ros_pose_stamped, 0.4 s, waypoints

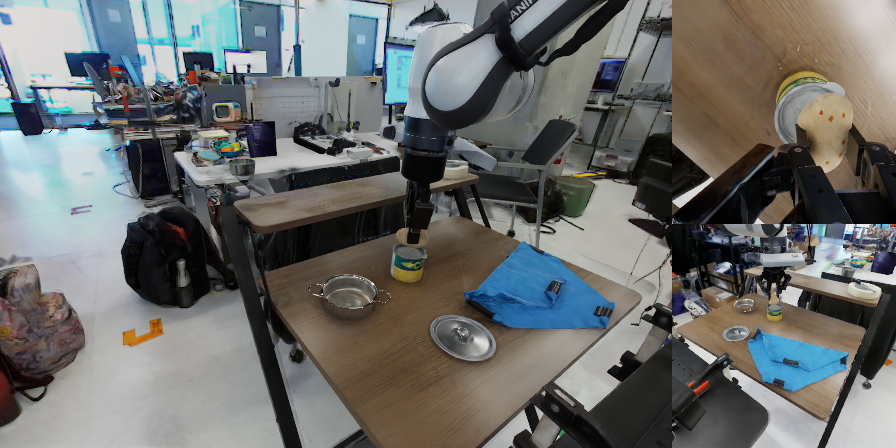R 689 31 95, 0 1 -100, -84 54 1, 28. Camera 257 440 382, 79 -44 -43, -47 -88 4
pose: {position: {x: 0.6893, y: 0.0312, z: 0.0955}, orientation: {x: 0.481, y: -0.877, z: -0.004, w: 0.001}}
gripper: {position: 0.0276}

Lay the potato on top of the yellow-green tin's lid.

pose: {position: {x: 0.6915, y: 0.0290, z: 0.0942}, orientation: {x: 0.479, y: -0.878, z: 0.001, w: 0.003}}
gripper: {position: 0.0000}
